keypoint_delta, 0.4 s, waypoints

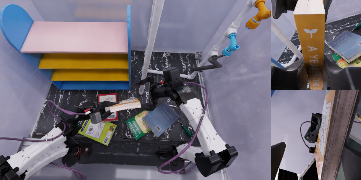R 15 593 254, -86 51 10, 24 56 -79, 96. L -69 633 219, 98 -13 17, 21 45 -87, 22. Camera 903, 2 90 44, 100 -2 0

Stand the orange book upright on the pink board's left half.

R549482494506515506502499485 L472474498490483553494504514
